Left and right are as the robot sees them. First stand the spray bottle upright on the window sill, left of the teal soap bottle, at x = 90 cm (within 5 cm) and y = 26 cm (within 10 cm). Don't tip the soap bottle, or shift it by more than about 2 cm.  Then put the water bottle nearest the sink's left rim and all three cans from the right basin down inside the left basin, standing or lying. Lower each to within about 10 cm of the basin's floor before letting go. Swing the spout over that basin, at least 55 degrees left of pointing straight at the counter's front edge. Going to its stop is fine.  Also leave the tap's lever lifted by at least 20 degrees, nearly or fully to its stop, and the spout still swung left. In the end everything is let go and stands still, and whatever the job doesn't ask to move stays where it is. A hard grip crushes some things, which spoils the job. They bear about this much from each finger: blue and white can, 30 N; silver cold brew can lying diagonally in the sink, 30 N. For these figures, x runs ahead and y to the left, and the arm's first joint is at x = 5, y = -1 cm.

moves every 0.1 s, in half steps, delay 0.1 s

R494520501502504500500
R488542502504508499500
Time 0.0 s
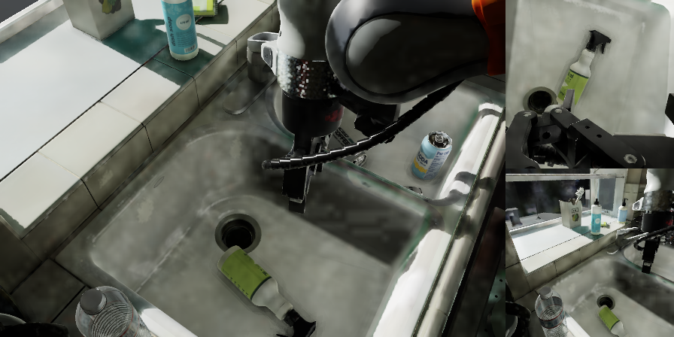C553 R519628334504597478462481410088e626537308

R471594507508516501500
R459640507514524500500
R451676508518530497500
R447694511520532497500
R444700514520534497500
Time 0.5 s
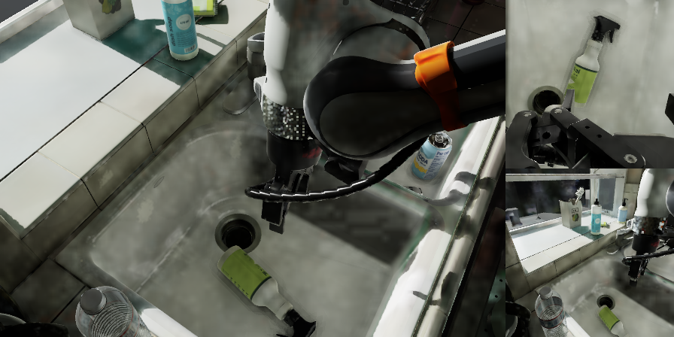C553 R513647335501598483451485414088e618538311

R442698516520534497500
R446690515520534497500
R445682511520532499500
R455654508516528499500
R460626505514524500500
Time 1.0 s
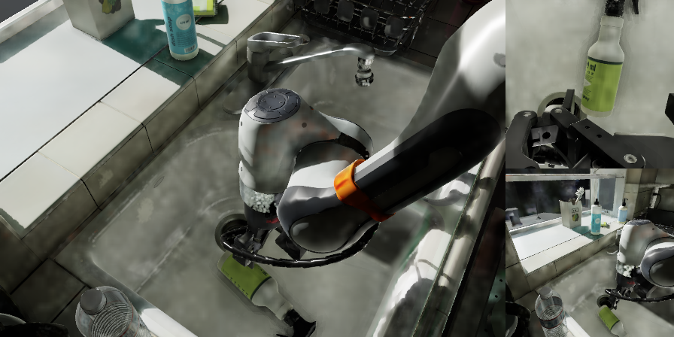C553 R505684337501600494434496425088e596544319

R467586510510518500500
R474554513508512501500
R480526512506508501500
R484508511507504503500
R487498508505502503500
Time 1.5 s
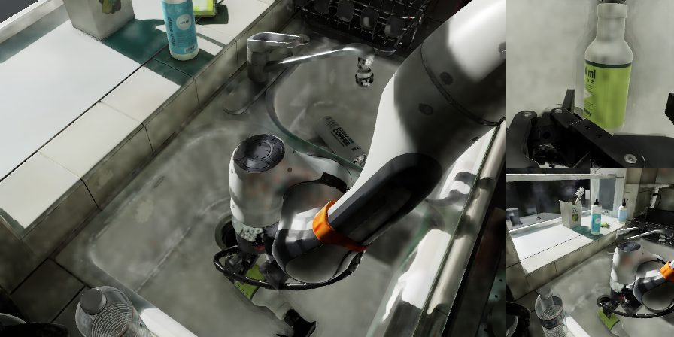C553 R502699337501600498428499431088e584552323

R489496508
R491496508
R493498507
R495498505
R496500503
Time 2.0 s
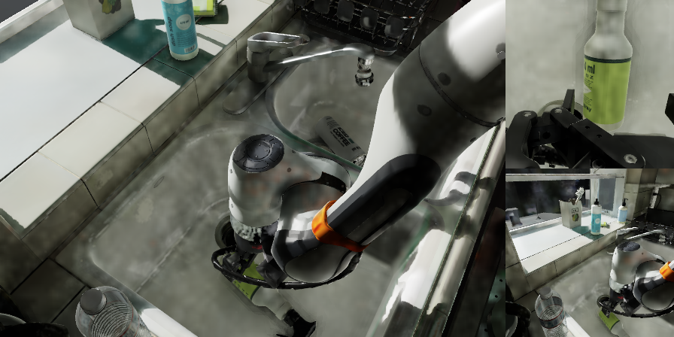C553 R501699338500600499428499431088e583552323

hold
hold
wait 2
R500516500
R500530500
R500570500500498500500
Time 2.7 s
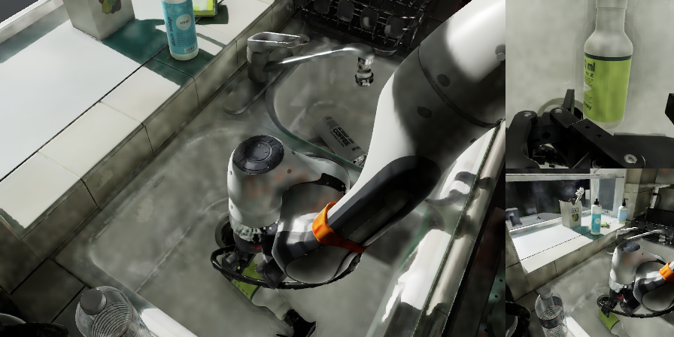C553 R501699338500600500427500431088e582553323

R500604500500496498500
R500620500
R496624501
R492604501
R490584502
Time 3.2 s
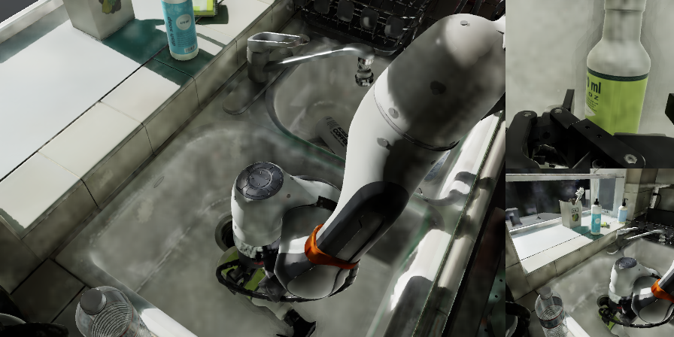C553 R502716338500600500429500430088e573561325

R490556502
R490536502
R492516501
R494504501
R496500501500500502460
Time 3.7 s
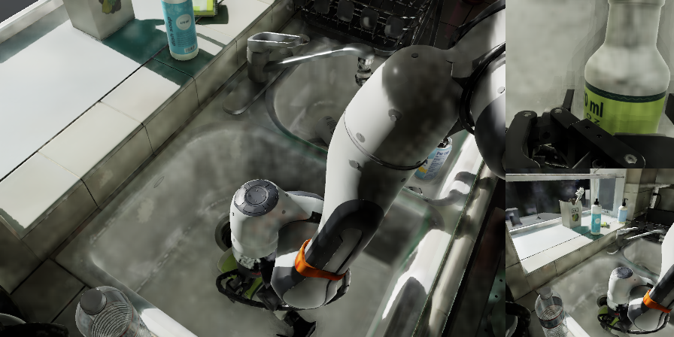C553 R501726338501600500429500430088e567568327

R498500500500500500460
R500500500500500500460
R502502500500500500460
R502500498500500500460
R502500498500500500460
